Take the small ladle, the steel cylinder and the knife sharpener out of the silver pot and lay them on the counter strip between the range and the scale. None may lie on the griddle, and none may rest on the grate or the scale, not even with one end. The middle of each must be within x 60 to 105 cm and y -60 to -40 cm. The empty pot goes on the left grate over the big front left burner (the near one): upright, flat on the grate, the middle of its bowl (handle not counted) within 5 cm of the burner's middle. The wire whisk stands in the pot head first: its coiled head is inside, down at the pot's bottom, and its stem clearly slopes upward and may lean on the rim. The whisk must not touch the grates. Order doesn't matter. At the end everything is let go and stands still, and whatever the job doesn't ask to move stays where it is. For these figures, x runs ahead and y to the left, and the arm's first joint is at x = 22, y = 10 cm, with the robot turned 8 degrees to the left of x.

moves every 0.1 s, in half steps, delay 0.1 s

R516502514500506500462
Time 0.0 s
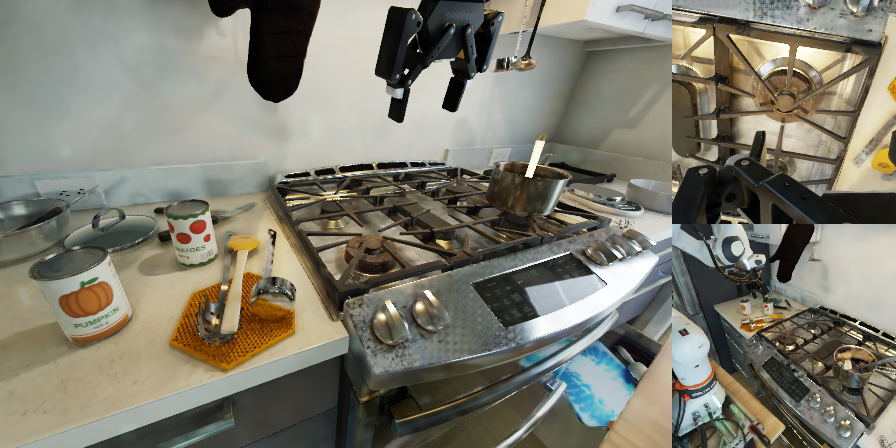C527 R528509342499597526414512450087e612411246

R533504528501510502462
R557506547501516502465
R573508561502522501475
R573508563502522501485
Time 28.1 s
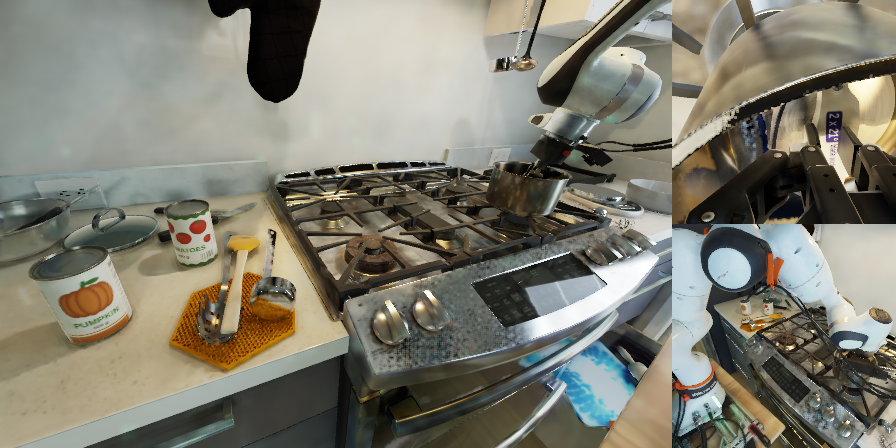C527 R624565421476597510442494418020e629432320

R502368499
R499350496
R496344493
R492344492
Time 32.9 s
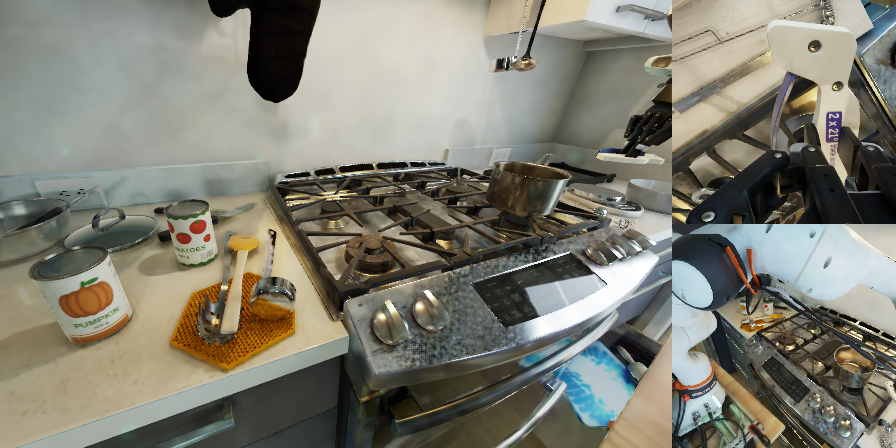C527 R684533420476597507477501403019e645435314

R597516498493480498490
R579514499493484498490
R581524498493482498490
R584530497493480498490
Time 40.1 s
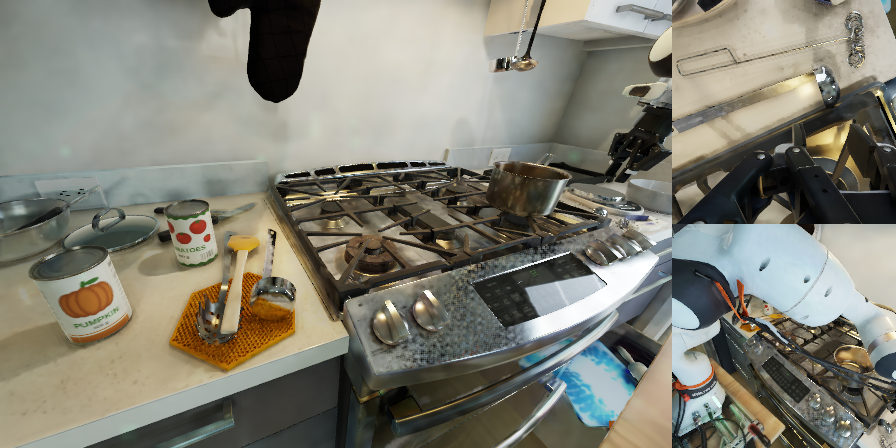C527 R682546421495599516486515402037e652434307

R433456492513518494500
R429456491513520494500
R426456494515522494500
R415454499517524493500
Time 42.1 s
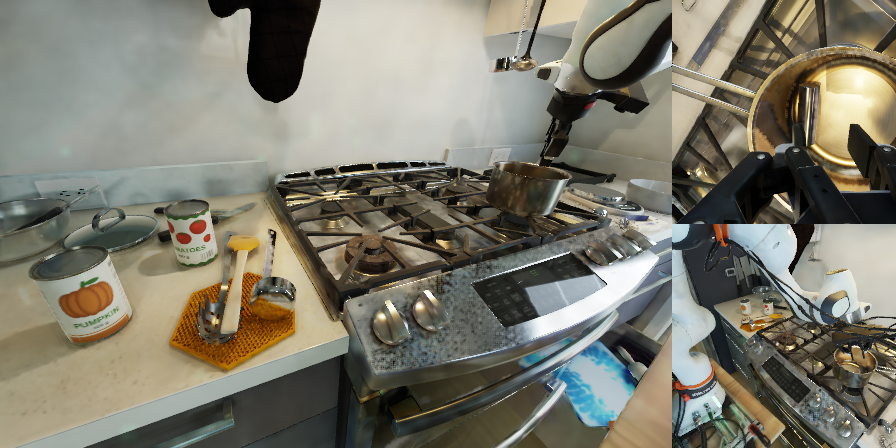C527 R632537420521592534455540420037e620416299

R477490508510504499500
R477490508510504499500
R475492509510504499500
R479490508508502500500
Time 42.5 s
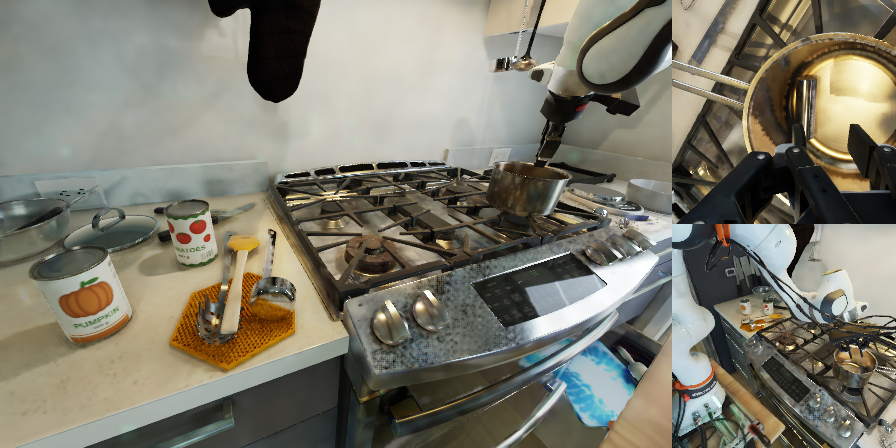C527 R629537420523591535453542422037e619416300

R484488509508502500500
R490488507506500500500
R494488508506500500500
R494488508506500500500
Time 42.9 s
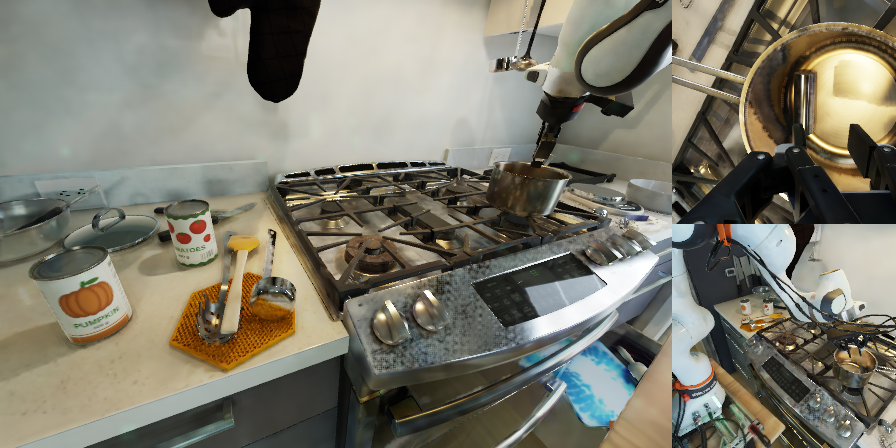C527 R628537420524591535453542423037e618416300

R494488508506500500500
R493488506
R495492504
R498496501
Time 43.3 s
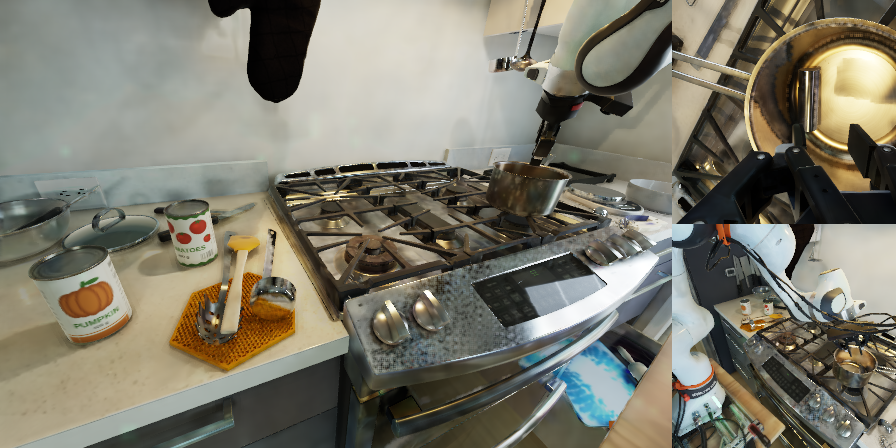C527 R628536421524590537453544424037e618416300

hold
hold
hold
hold
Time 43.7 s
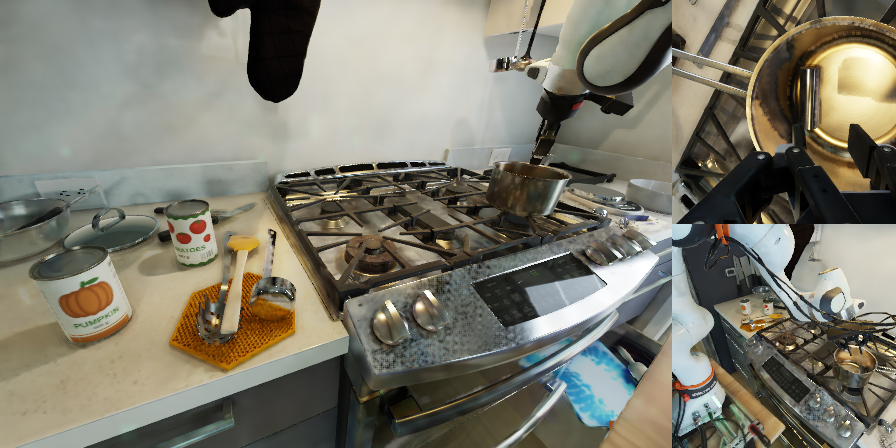C527 R627536421524589538453545424037e617416299

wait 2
R505522509
R509542518
R512570528499498502500
R515590539
R513592548
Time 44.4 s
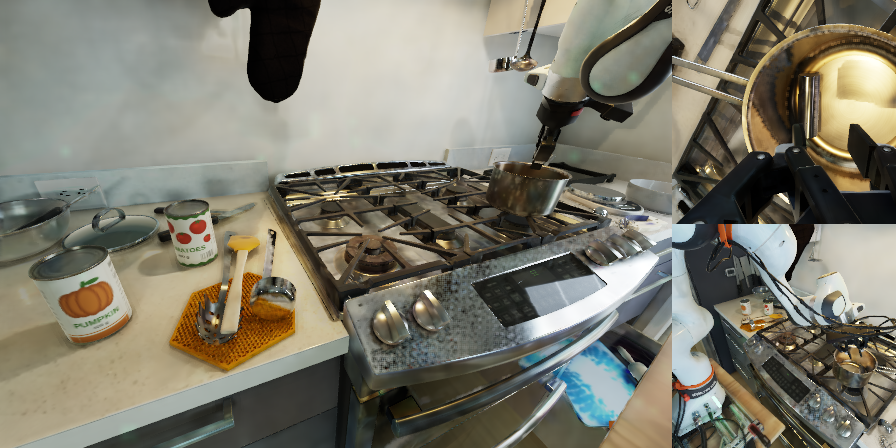C527 R629540420525589538454545424037e619418302

R516596558
R517598562
R514582556
R513574553
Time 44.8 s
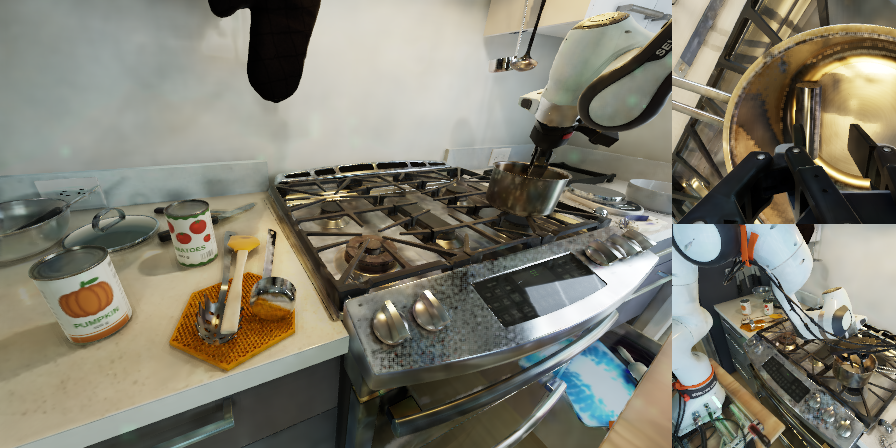C527 R632552424524590537454544423037e624424311

R511564549
R510554545
R509548541
R505536534
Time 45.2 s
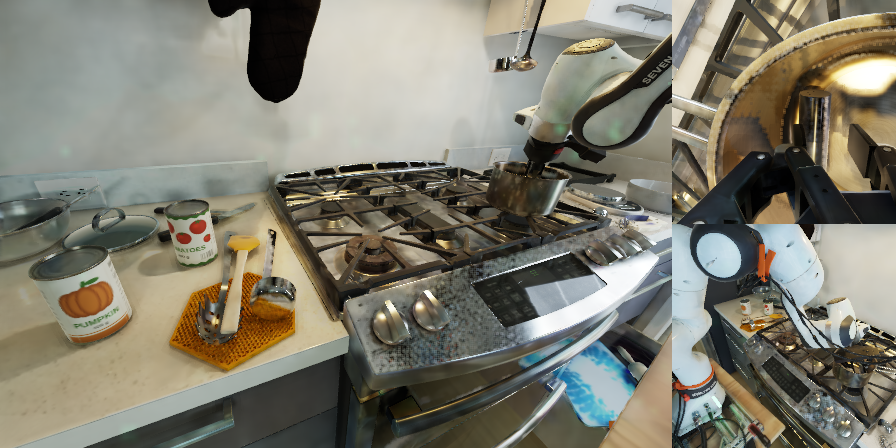C527 R633560428523590537453544423036e627429317

R503524526
R502516522
R501510518
R501510518
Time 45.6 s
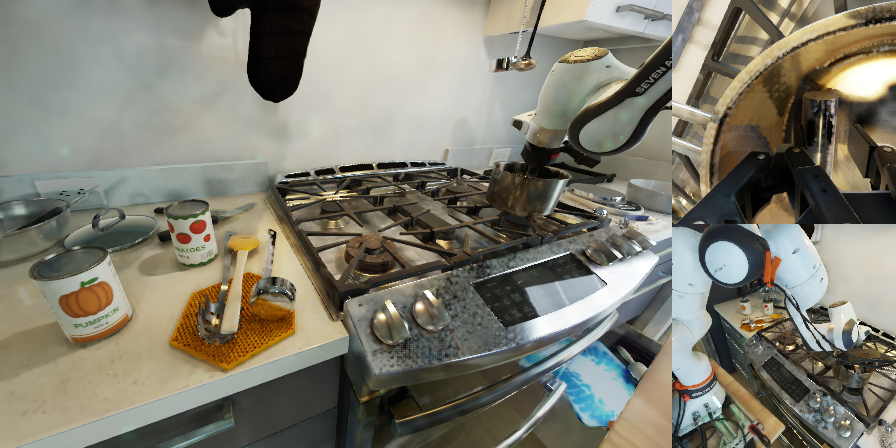C527 R634563430523590537453544423036e628432320

R502510516
R502510514500498500463
R503510510500498500463
R502506506500498500467
